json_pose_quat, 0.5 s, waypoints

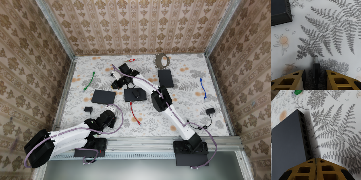R 402 208 44, -8 78 -62, 79 -32 -51, 0. L 177 190 19, 59 -18 -79, -32 -95 -2, 25. Camera -161 -9 975, 50 5 -86, 4 -100 -3
{"right": {"position": [0.402, 0.208, 0.044], "rotation": [0.406, -0.798, -0.415, -0.161], "gripper": 0.000}, "left": {"position": [0.177, 0.190, 0.019], "rotation": [0.041, 0.932, -0.155, 0.324], "gripper": 0.025}}

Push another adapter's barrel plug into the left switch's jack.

{"right": {"position": [0.398, 0.204, 0.021], "rotation": [0.400, -0.807, -0.411, -0.140]}, "left": {"position": [0.180, 0.187, 0.014], "rotation": [0.053, 0.930, -0.152, 0.331]}}
